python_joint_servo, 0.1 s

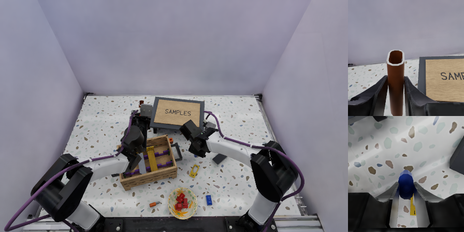R joints 39 101 67 -38 28 62, 316 -116 65, 49 -20 -85, -45 -89 -5, 22. L joints -35 90 41 59 -36 17, 420 146 244, 99 3 12, 5 -98 -20, 22. Camera -110 21 871, 62 -2 -78, -2 -100 2
right.servo_j([0.682, 1.768, 1.175, -0.671, 0.493, 1.080])
right.gripper.move(0.022)
left.servo_j([-0.611, 1.579, 0.707, 1.032, -0.627, 0.302])
left.gripper.move(0.022)

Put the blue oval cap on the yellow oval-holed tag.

right.servo_j([0.823, 1.674, 1.052, -0.724, 0.544, 1.307])
right.gripper.move(0.000)
left.gripper.move(0.000)
